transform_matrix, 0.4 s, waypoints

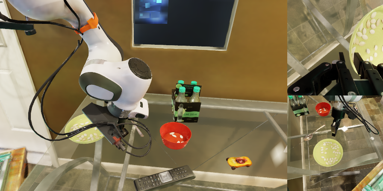R 422 171 54, -24 40 -88, -45 76 47, 22. Camera 341 -380 543, 33 79 -52, 93 -38 1
matrix: -0.864 -0.445 -0.236 0.422 -0.504 0.764 0.403 0.171 0.001 0.467 -0.884 0.054; gripper: 0.022

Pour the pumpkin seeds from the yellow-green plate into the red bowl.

matrix: -0.864 -0.444 -0.237 0.416 -0.503 0.764 0.405 0.186 0.002 0.469 -0.883 0.037; gripper: 0.023
